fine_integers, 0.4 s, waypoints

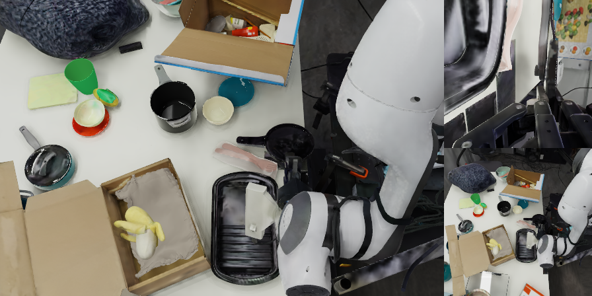R 329 114 64, 2 -90 -43, 3 -43 90, 10. Camera 438 498 854, 6 -46 -89, -100 -7 -3
32857,11417,6415,20110,375,-12,974

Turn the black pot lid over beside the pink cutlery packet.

36904,8830,10634,19354,2826,2269,26
